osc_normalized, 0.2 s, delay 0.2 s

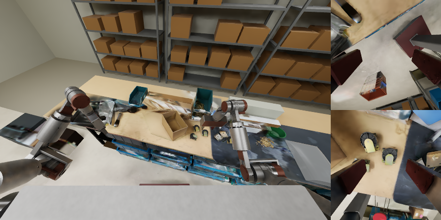R 527 -323 111, 19 0 -98, -3 -100 -1, 67. L 465 411 199, -1 -4 -100, -69 -72 3, 84. Base. Camera 63 0 830, 67 -1 -74, 0 -100 1

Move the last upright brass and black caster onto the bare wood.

[-0.112, -0.299, -0.035, -0.009, 0.006, -0.036, -0.60, 0.004, -0.017, -0.001, -0.006, 0.002, -0.001, -1.00, -0.001, -0.002, -0.010]
